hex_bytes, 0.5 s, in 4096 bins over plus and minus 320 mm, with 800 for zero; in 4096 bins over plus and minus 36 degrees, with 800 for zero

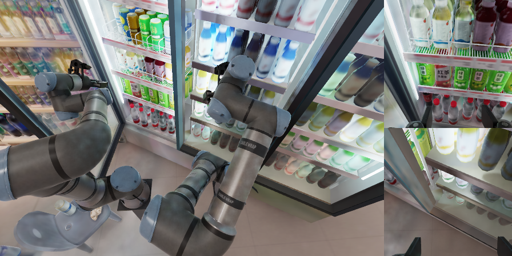R 137 562 604, -5 88 48, 100 3 6, 88. L -470 625 794, 23 59 77, 96 0 -29, 62. Camera 1666, 3 78 62, 100 -3 0

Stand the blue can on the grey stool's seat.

800800800800800800000B3176391A74C9C98704DC
